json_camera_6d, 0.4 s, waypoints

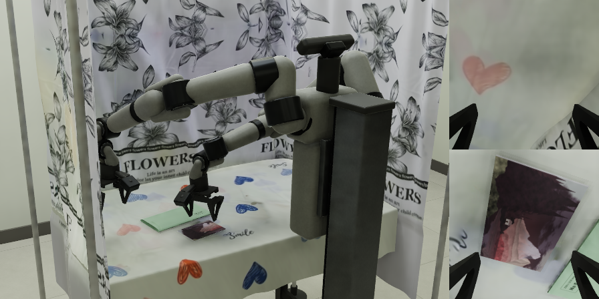R -70 207 1830, 8 95 30, -84 -9 53, 89. L -337 165 1745, 0 95 32, -65 24 -72, 89. Camera 824, 0 -95 -32
{"right": {"position": [-0.070, 0.207, 1.830], "rotation": [-0.530, 0.301, -0.792, -0.844, -0.095, 0.529], "gripper": 0.089}, "left": {"position": [-0.337, 0.165, 1.745], "rotation": [0.759, 0.209, -0.617, -0.651, 0.240, -0.720], "gripper": 0.089}}

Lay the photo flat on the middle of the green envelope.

{"right": {"position": [-0.076, 0.208, 1.829], "rotation": [-0.759, 0.210, -0.617, -0.650, -0.182, 0.738], "gripper": 0.090}, "left": {"position": [-0.337, 0.165, 1.745], "rotation": [0.757, 0.213, -0.618, -0.653, 0.243, -0.717], "gripper": 0.090}}
